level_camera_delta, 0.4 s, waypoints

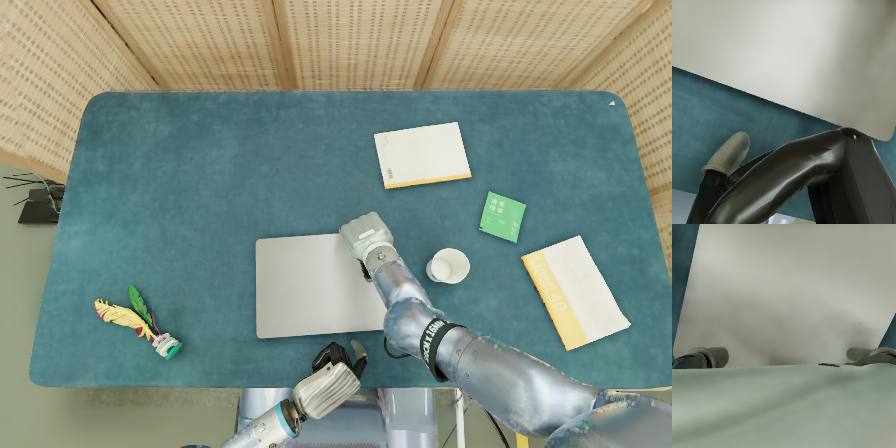R 45 680 98, -11 91 -40, -40 32 86, 94, tips -15 74 132, -26 160 142, -33 74 91, -46 78 77, -59 77 63. L -3 682 -87, 14 92 37, 88 -29 38, 60, tips 7 95 118, 20 145 134, 34 86 85, 42 90 62, 55 91 47. Camera 721, -1 97 25, 100 1 0

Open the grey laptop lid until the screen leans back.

R500510483495500500502t500501500i500500500 L502500498501501499496t500499501
